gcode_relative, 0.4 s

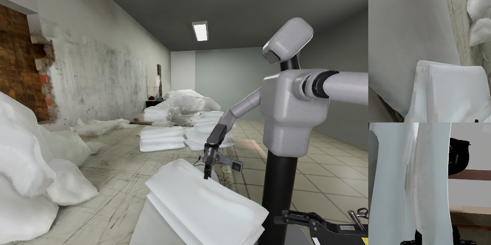R 362 290 103, 10 99 -10, 1 10 99, 34. L 179 499 124, 77 -38 -52, 46 -23 86, 70. Camera 350 794 426, 18 -96 -20, -98 -18 0

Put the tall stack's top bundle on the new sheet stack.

T1 G91 G1 X0.0 Y6.0 Z5.9 A-10.8 B1.3 C-0.2 S53.5
T2 G91 G1 X0.0 Y0.0 Z0.0 A0.0 B0.0 C0.0 S70.4
